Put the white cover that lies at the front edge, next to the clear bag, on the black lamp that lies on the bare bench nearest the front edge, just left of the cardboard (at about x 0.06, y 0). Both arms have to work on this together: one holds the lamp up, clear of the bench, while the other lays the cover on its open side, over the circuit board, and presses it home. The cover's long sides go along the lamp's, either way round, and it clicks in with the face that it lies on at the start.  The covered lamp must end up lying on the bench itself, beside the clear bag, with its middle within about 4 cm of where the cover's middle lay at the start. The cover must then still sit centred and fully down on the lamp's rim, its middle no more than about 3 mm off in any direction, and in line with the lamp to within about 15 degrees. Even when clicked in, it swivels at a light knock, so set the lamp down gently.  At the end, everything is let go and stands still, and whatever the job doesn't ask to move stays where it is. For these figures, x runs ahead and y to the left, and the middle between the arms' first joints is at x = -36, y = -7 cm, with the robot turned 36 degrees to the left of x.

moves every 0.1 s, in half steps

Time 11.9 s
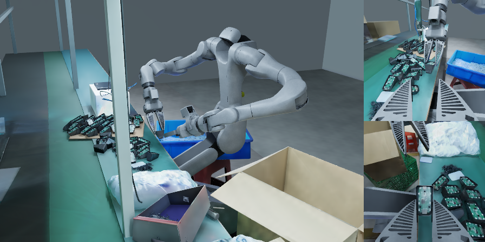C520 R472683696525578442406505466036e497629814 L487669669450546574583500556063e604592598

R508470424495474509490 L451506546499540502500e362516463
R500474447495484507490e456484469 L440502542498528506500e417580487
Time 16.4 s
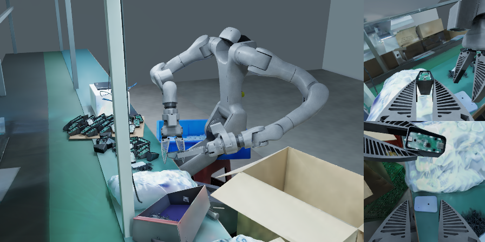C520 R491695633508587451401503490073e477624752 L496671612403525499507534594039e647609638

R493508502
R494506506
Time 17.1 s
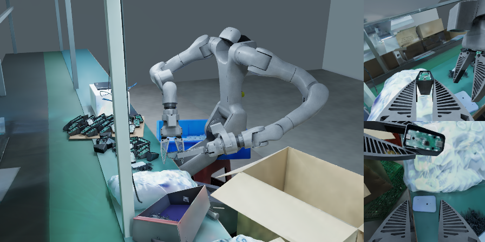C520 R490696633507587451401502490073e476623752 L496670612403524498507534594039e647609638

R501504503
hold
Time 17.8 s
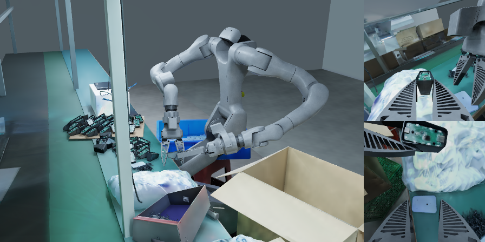C520 R490699632505587451400500491073e477624752 L496670612403524498507534594039e647609638

R507542486501504498500e499498497
R508534490e491490501
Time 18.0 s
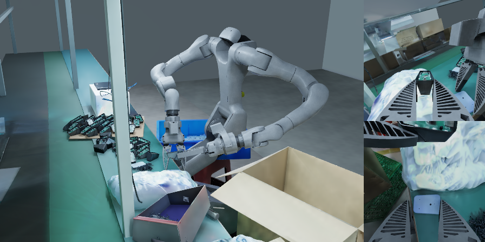C520 R491704632505588452400502492073e477624751 L496670612403524498507534594039e647609638

R491510488
R498504495
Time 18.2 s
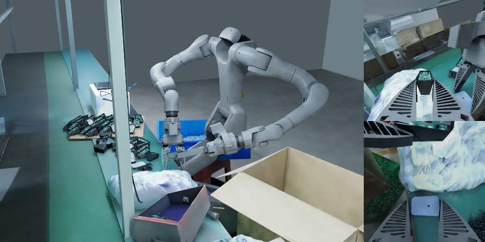C520 R490705631505587452400502492073e476624751 L496670612403524498507534594039e647609638

hold
hold
hold
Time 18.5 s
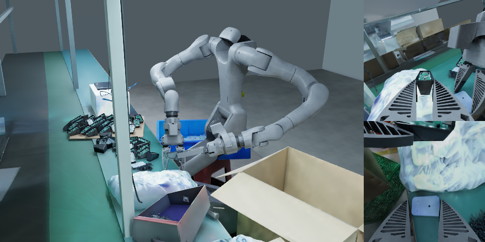C520 R491705631505587452400502492073e476624751 L496670612403524498507534594039e647609638

hold
hold
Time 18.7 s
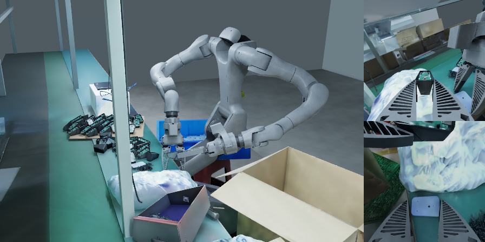C520 R491705631505587452400502492073e476624751 L496670612403524498507534594039e647609638

hold
hold
R500500500500500500483
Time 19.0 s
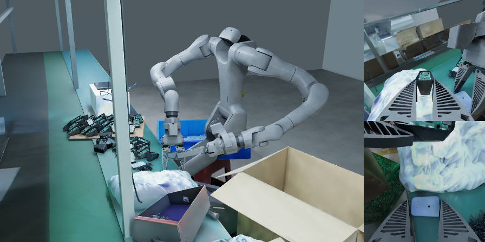C520 R490705631505587451400501492069e476624751 L496670612403524498507534594039e647609638

R500500500500500500483
R502500501500500500492
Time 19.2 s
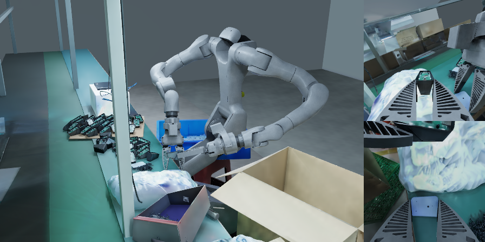C520 R490705631505587451400501492064e476624751 L496670612403524498507534594039e647609638

R502500501500500500493
R502500501500500500493
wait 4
R502488501
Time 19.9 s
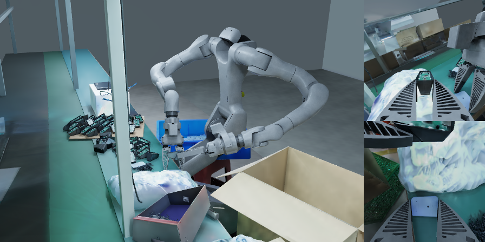C520 R491705631505587451400501492064e476623751 L496670612403524498507534594039e647609638

R501474503
R500438500489502494490
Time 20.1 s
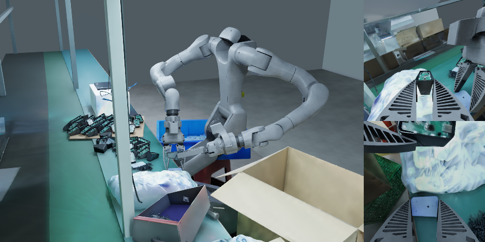C520 R492701630506586450400502492064e476623752 L496670612403524498507534594039e647609638

R499412497480506491490e478488556
R499396496466512481490
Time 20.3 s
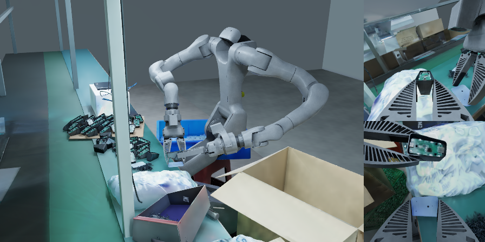C520 R492691629509581442400506494064e474623759 L496670612403524498507534594039e647609638

R498382493453516477490
R502400490464514481490
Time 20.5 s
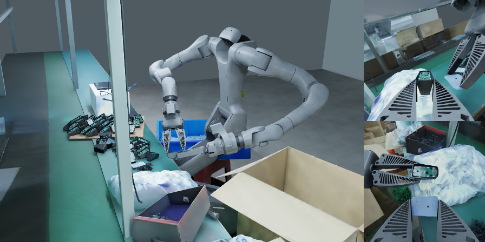C520 R493678628511570430401513498064e473624768 L496670612403524498507534594039e647609638

R498418482479510486490
R498438476490504492490e505508491
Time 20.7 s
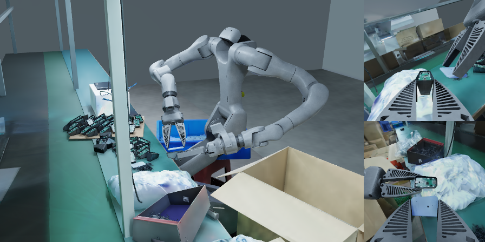C520 R492670625512565425401517500064e474625770 L496670612403524498507534594039e647609638

R496462482e503506480
R506492494
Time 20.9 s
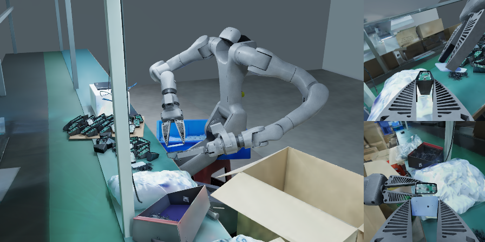C520 R493667623512564425402518500064e474625768 L496670612403524498507534594039e647609638

hold
hold
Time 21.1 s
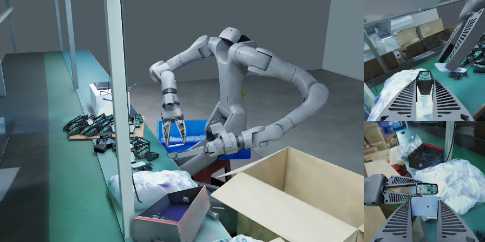C520 R493667623512564425402518499064e474625768 L496670612403524498507534594039e647609638

R496500501
R496500501
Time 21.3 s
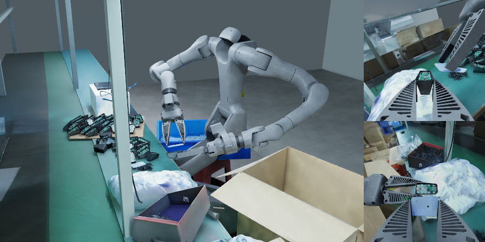C520 R492667623512565425402518500064e474625768 L496670612403524498507534594039e647609638

R497500501
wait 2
R499494485
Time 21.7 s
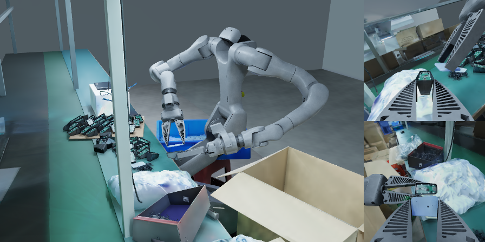C520 R492667623512565425402518500064e474625767 L496670612403524498507534594039e647609638

R496488469
R494482453
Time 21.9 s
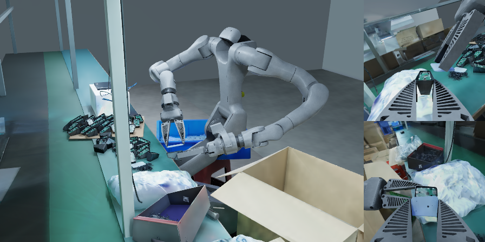C520 R492665619512565425402518500064e474624763 L496670612403524498507534594039e647609638

R494480445500502500490
R500488453
